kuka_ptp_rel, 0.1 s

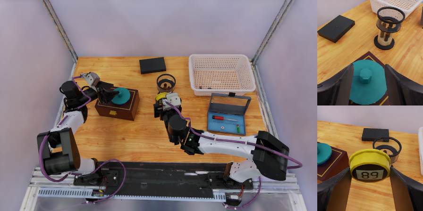R joints 67 81 45 36 52 -1, 278 0 258, 97 26 0, 26 -97 0, 58. L joints 13 80 39 33 65 5, 369 235 213, 62 -78 -7, -78 -62 6, 49. Camera -167 0 976, 50 3 -86, 2 -100 -2

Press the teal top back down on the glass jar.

R: GRIP(17.1)
L: PTP_REL {A1 0.32, A2 0.53, A3 -0.68, A4 1.41, A5 0.15, A6 0.00}
L: GRIP(48.2)
